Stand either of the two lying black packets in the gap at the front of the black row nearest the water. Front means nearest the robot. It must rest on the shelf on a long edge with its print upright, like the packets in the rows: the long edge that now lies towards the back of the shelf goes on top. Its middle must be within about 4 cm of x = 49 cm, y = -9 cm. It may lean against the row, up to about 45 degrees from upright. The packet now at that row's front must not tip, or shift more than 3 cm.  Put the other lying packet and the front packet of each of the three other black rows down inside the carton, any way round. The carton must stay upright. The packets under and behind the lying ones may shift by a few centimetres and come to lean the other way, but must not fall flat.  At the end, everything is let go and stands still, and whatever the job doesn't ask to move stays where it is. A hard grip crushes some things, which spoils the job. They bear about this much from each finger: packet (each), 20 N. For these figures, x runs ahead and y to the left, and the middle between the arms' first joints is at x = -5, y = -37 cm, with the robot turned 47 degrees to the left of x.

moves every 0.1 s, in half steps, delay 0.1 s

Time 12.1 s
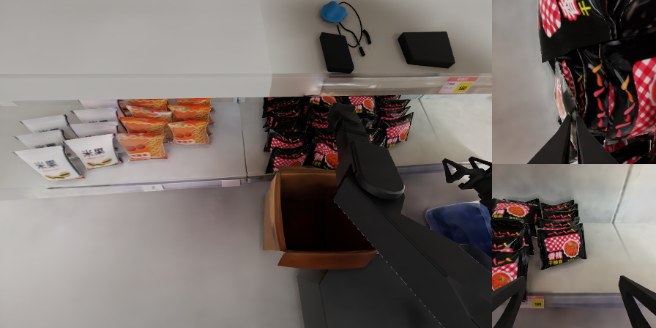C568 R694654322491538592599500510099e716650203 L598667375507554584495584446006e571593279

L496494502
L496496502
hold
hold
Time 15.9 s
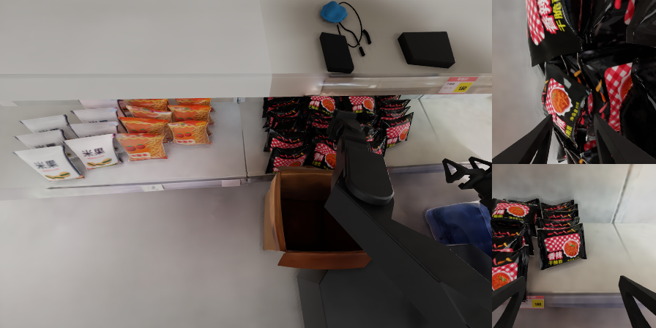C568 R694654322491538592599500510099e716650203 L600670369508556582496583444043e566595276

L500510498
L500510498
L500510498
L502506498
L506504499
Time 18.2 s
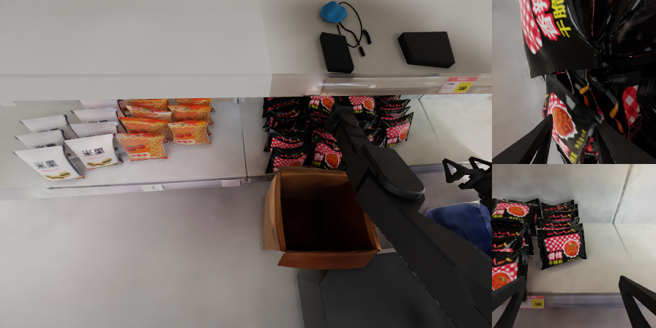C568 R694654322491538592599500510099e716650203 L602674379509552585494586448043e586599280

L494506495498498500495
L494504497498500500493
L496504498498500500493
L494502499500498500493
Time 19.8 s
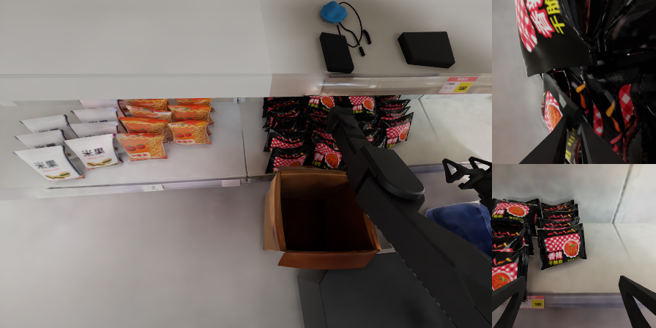C568 R694654322491538592599500510099e716650203 L602675379508552585494585448013e586599280

L498494498
L498492498
L502492496
L500490498
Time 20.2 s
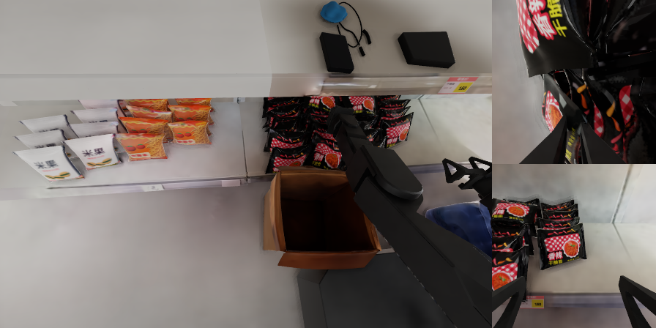C568 R694654322491538592599500510099e716650203 L602674378508552585494585448013e585599280

L500488498
L496482498
L492478497
L488468499
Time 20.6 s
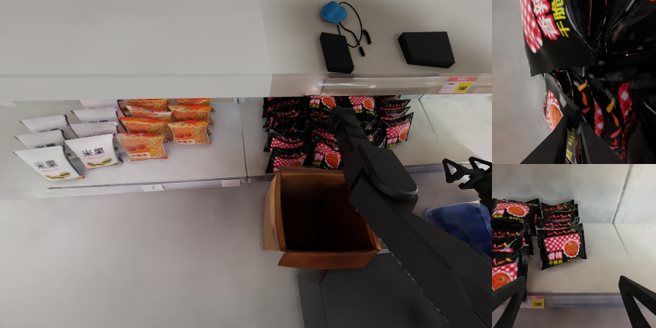C568 R694654322491538592599500510099e716650203 L601673377508553584494585447012e580597279

L488460499
L494460501
L496466502
L502480500
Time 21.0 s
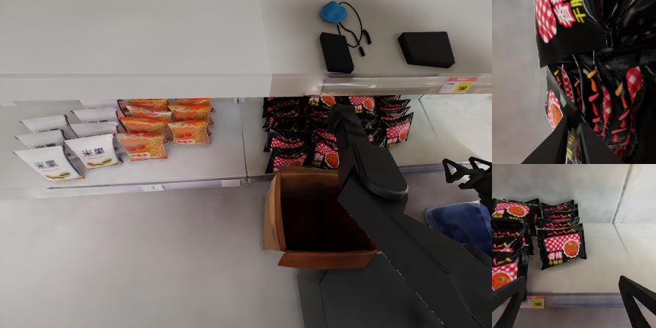C568 R694654322491538592599500510099e716650203 L599668376508553584494585447011e574595279

L504486502
L500490504
L498490504
L498490504
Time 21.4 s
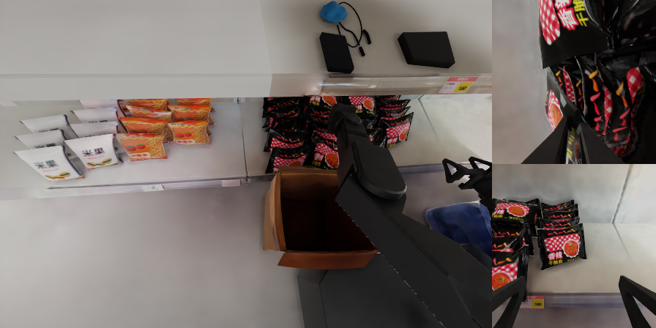C568 R694654322491538592599500510099e716650203 L600667376509553584494585447011e572594279

L498490504
L495490506
L496492504
L498496502
hold
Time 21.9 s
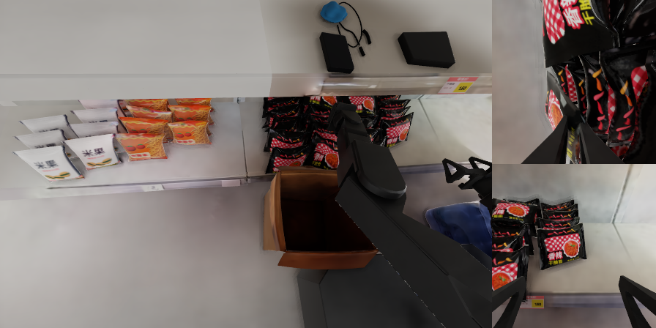C568 R694654322491538592599500510099e716650203 L599666376509553585494585448011e571593279

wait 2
L501486486498506496506
L501472472499512492500
L499440448497524488500
L503418428496534484500
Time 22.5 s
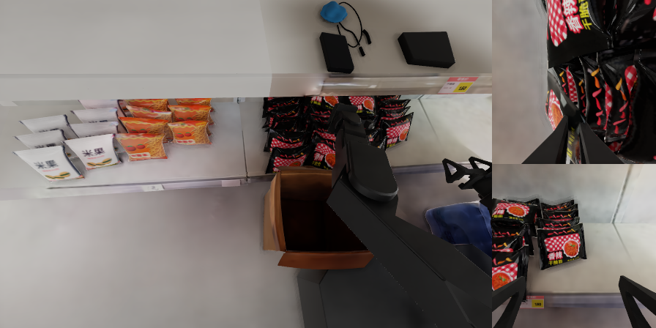C568 R694654322491538592599500510099e716650203 L598662371517554582493584446011e561589275

L514404415496540480500
L522408412496542478500
L535422407492544479500
L533432407488544483500
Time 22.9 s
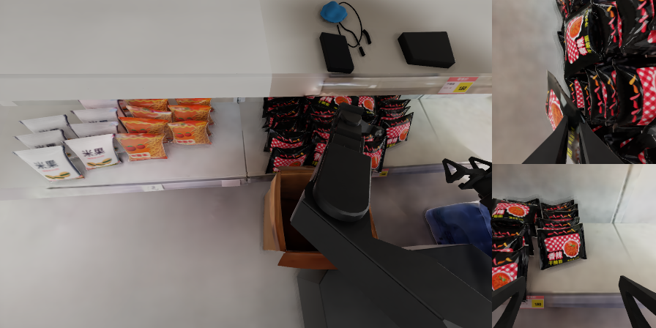C568 R694654322491538592599500510099e716650203 L600644353548553570490583444010e541577266

L538448411485548487500
L540466411483550488500
R500500498500500500495 L549494410477554492500
R502500498500500500495 L551506408474556496500
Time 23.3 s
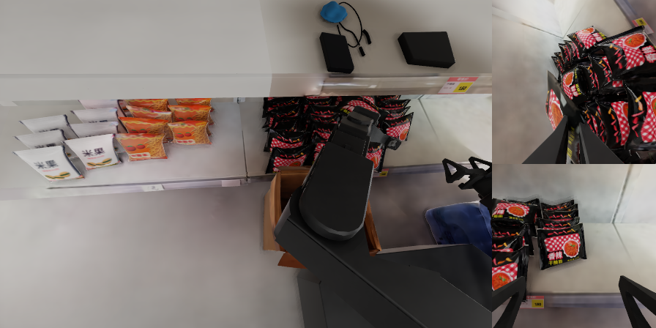C568 R694654322491538592599500510097e716650203 L608635335575553539478576439010e535569262

R500502500500500500492 L552508414476556500500
R500502500500500500492 L556506415476556502500
R500500498500500500492 L572508412476560504500
R500500498500500500492 L573508408477562508500
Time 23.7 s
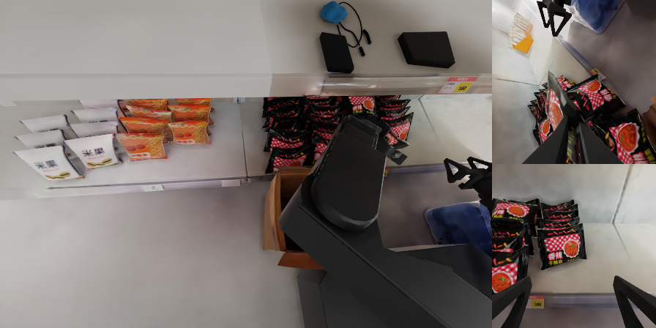C568 R694654322491538592599500510086e716650203 L615635319583556502457567439010e538565265

R500502500500500500492 L564508414479558508500
R500502500500500500492 L558506419481554508500
R500500500500500500492 L542508442487538509500
R500500500500500500492 L530508461491526505500
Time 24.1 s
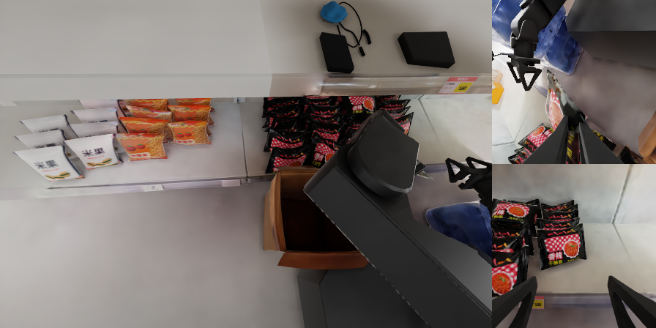C568 R694654322491538592599500510072e716650203 L627635301573557462432556453010e548561274

R500500500500500500492 L512508479496512504500
R500500500500500500492 L505510492
R500500500500500500492 L505508494
R500500500500500500492 L505506494
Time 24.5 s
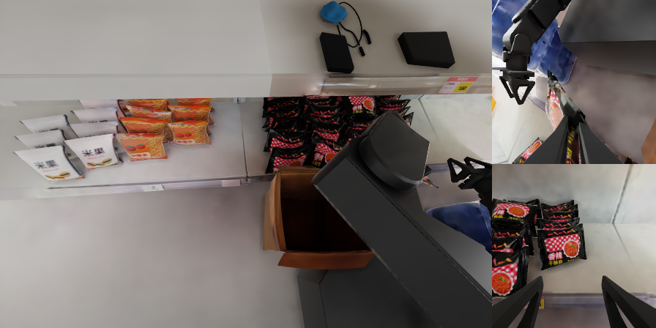C568 R694654322491538592599500510059e716650203 L628635300571557458429555455010e551561275

R500500500500500500492 L505506494
R500500500500500500493 L505508494
L505506494
L504502496
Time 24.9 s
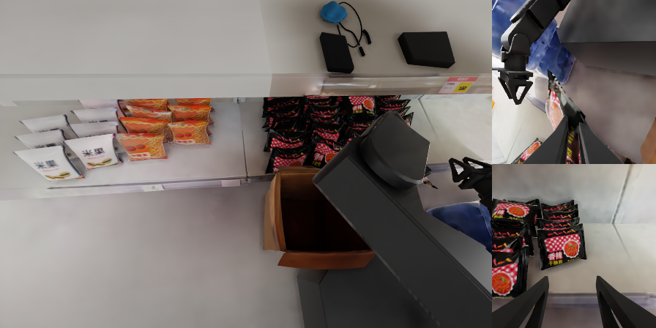C568 R694654322491538592599500510049e716650203 L628636299570557457429554456010e551561276

hold
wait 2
R500498500502500498500e500500500
R498490504507498495500e500500500
R497482510513494489500e500500502
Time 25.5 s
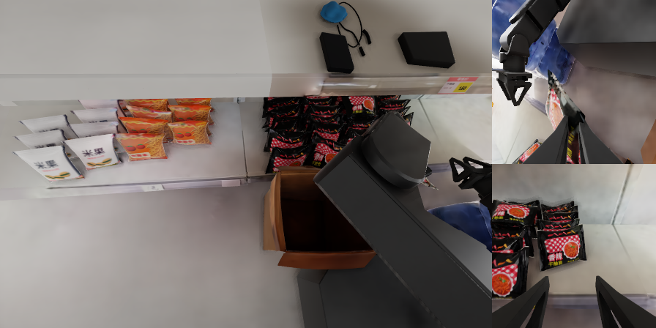C568 R694653322491536593599498511049e716650203 L629636299570557457428554456010e551561276

R493472513521492486500e502500504
R491466515528490482500e502500504
R481464514530484479500e501500506
R475464514532482477500e501500508
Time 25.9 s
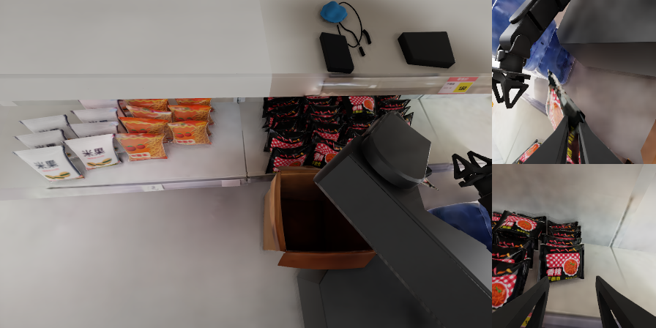C568 R690645324485518597597482519049e716650203 L629636299570557457428554456010e551561276

R469464509534478477500e501500510
R459468504534474475500e503500510
R454476498534470475500e503500510
R447484489532466477500e505500511
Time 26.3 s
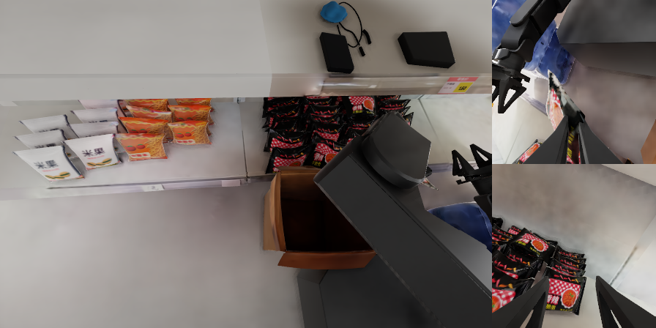C568 R679637324465494594586458530049e716650204 L629636299570557457428554456010e551561276

R450494481528464477500e505500511 L500500500500500500506
R446504473524460476500e505498511
R453512469522460480500e507498513
R457518466518460482500e507498513
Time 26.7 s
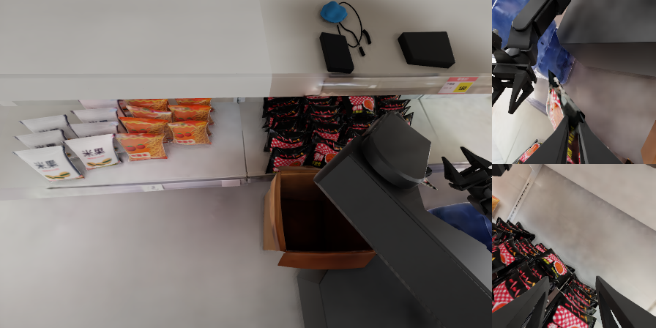C568 R666635316437483575566438542049e716650206 L629636299570557457428554456010e551561276

R463528462512460483500e507498511
R471530461507462485500e507498511
R479532464503466486500e507498511
R487528465501468490500e507498509
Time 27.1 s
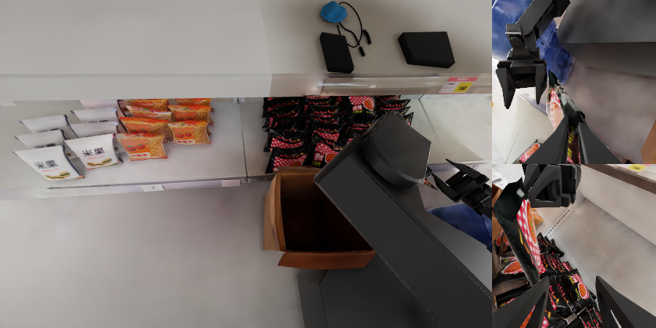C568 R657641306415486551544429554049e716650207 L629636299570557457428554456009e551561276

R493526467501472492500e507498509
R498524476499478494500e507498509
R502522480497482494500e507498509
R505516488496488496500e505498509
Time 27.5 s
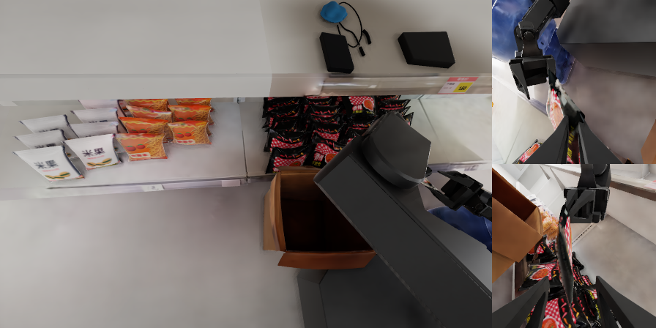C568 R654645298407490534530428562049e716650208 L629636299570557457428554456009e551561276

R506510497498494496500e505498507
R508508505e505498507
R507504507
R507504507
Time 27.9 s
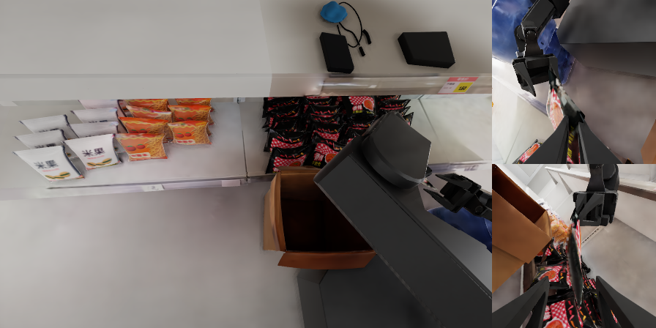C568 R654646297406491531528428563049e716650208 L629636299570557457428554456009e551561276

R508506505
R508506505
R508504505
R504500502
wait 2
